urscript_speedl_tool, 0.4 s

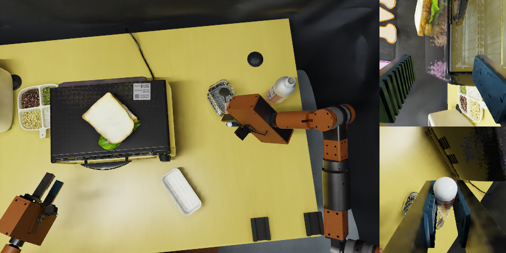R 110 859 139, -58 81 13, -68 -56 47, 13. L -379 863 -33, 35 32 88, 3 93 -35, 51. Camera 1100, 0 99 14, 100 0 0

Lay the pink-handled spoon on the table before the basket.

speedl(in_tool([0.082, -0.072, 0.005, 0.30, -0.46, -0.30]), a=5) # right
rq_move(239) # right
speedl(in_tool([0.000, 0.000, 0.000, 0.00, 0.00, 0.00]), a=5) # left
rq_move(110) # left
